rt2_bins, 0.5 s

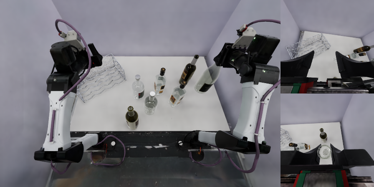R 341 -356 411, 91 -2 -42, -2 -100 -1, 34. L 354 280 405, 95 -10 -28, -4 -98 21, 84. Camera -112 44 853, 50 -1 -87, -1 -100 0

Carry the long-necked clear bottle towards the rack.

0 150 165 144 132 129 133 255 128 128 128 128 128 128 0
